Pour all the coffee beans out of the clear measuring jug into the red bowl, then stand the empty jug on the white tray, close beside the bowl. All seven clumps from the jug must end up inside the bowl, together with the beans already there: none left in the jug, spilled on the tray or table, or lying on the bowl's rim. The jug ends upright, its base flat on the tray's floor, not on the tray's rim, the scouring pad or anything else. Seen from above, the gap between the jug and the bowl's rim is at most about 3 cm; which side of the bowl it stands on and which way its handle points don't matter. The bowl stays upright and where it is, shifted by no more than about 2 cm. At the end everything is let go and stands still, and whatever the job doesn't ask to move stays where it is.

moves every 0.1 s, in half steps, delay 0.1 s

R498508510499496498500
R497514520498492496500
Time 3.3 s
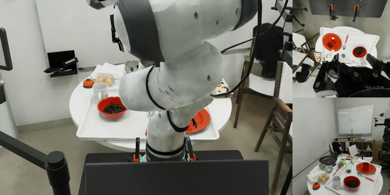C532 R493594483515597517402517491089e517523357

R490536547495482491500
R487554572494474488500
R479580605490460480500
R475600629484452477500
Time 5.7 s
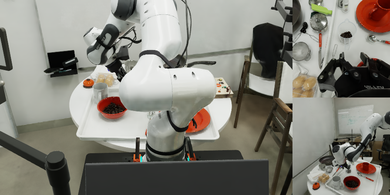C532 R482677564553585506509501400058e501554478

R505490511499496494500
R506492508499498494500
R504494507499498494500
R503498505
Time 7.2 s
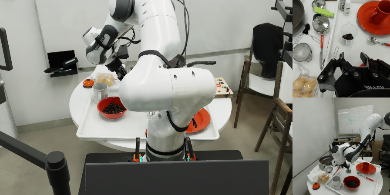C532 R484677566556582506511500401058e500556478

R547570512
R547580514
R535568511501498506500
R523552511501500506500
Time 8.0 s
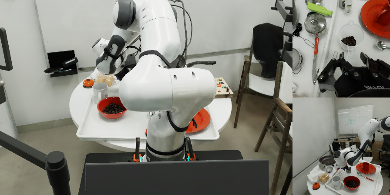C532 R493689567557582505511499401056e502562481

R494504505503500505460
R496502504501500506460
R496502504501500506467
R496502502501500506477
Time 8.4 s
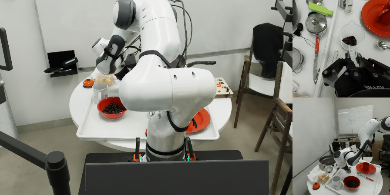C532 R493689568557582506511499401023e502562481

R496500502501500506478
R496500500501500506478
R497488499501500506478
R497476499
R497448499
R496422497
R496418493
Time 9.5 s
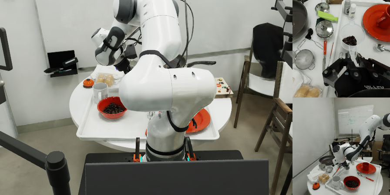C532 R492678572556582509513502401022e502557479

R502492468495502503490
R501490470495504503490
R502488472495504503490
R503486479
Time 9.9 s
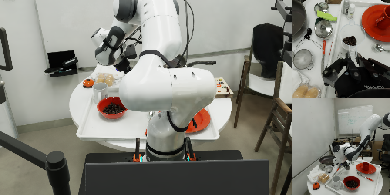C532 R492678570556583508513501401022e503555479

R502488486
R502492490
R500498496
hold
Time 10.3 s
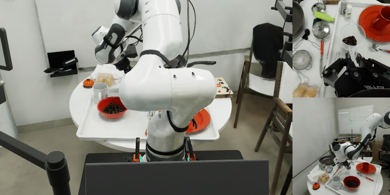C532 R493676568555583506511500401022e504553478

R498504501
R499504503
R498504505
R498504505
R498504505
R498504505
R498504505
R498504505
R497490504
R494478501501498502490
R478450488501496506490
R462422474501494511490
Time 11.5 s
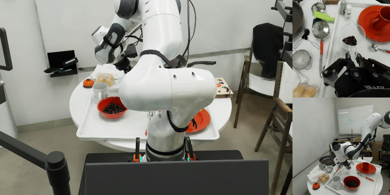C532 R492675568555583506512500401022e504552477

R438398448499488521490
R423384427497484529490
R410388406495482538490
R407398397496480545490
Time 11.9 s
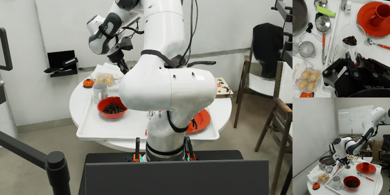C532 R478661562543590507517499401022e506541471

R405420387493476553490
R402438381490476556490
R401460380488474560490
R398476381485474564490
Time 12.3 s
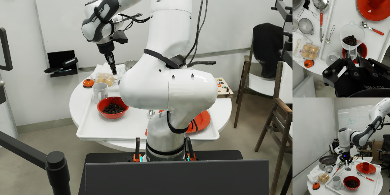C532 R462651549517598504527499404022e511530462

R402494390482474567490
R407506401481476568490
R428516424477480570490
R443522444475482571490
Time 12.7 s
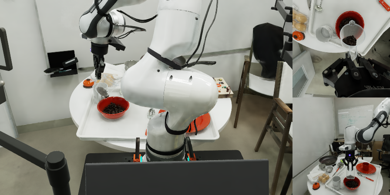C532 R445650532483598491540499408022e519526458

R473526478472490573490
R495526503469494576490
R516526523468500574490
R526522534467502573490
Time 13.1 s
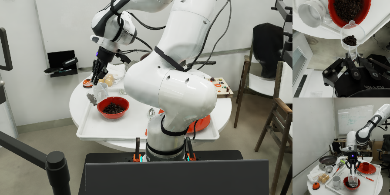C532 R443654526450582473546499411022e535536464

R527518540470502569490
R523514540470502565490
R519512537473502558490
R516508537475502553490
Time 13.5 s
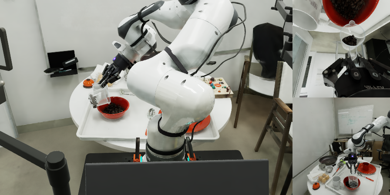C532 R449657529430562464546500411022e551552470

R514510533479502547490
R517510529480500541490
R520512526482500536490
R522514525483500533490
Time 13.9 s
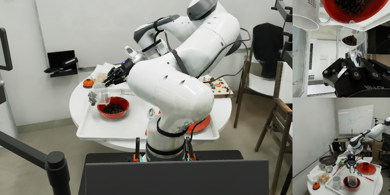C532 R452657533417537458545501411022e559570472

R523516524482500531490
R525516523482500531490
R523518520484500526490
R520520517487500522490
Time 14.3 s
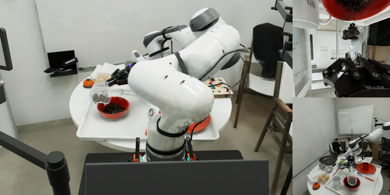C532 R455658535413522456545500411022e561580473

R512518510491500513490
R505516506495498507490
R501514502
R500512500
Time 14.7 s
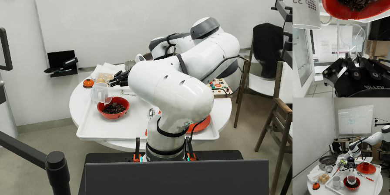C532 R458659537411513456544500410022e561588474

R498510501
R497510499
R497512499
R499512498
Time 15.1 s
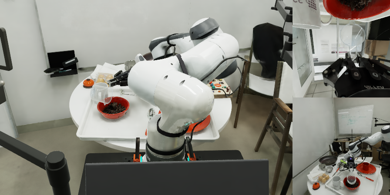C532 R457659537411512456545501411022e560588474

R504510498
R504506498
R504502498
hold
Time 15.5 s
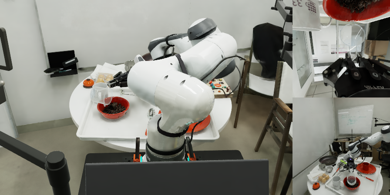C532 R457660537412513455545500411022e559588475

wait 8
R502494495504500494490
R503492492507500487490
R502482481515500472490
R503476474523502457490
R503468458533500436490
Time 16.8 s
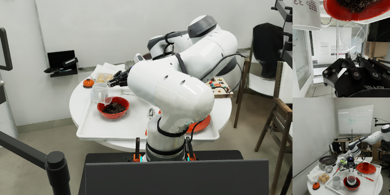C532 R457659537412518456545501411022e559583474

R507464443539500422490
R510466430541500412490
R514472421543500407490
R519482419543502407490
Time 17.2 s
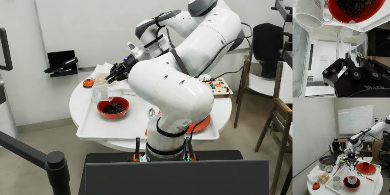C532 R455653533422550462546503411022e557559469

R522490419544504406490
R527500424547504407490
R527504428547504407490
R527508435550504408490
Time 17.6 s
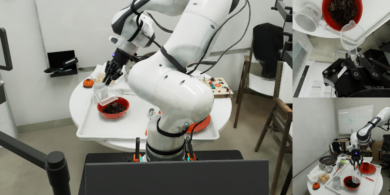C532 R455652521454586476548501412022e539530456

R528512441551504409490
R533518445554504412490
R529522447554504417490
R528532445555504423490
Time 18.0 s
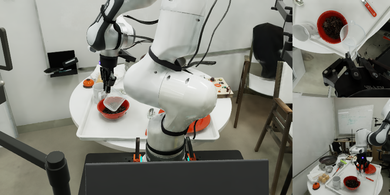C532 R460657511500600497549497413022e517517444

R525544443552504429490
R527558442546504436490
R526566444540502442490
R514572457530502458490
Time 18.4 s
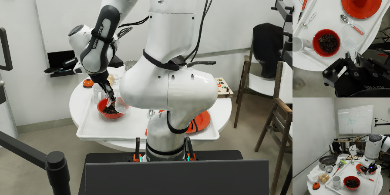C532 R466661504534592518548499412022e506516441

R502578468522500473490
R490592480513500487490
R483602493509500495490
R470608502
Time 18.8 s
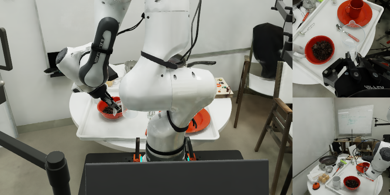C532 R471669499550582528548500412022e500520447

R462612508
R455600509501500506490
R454588510501500506490
R452572506501500506490
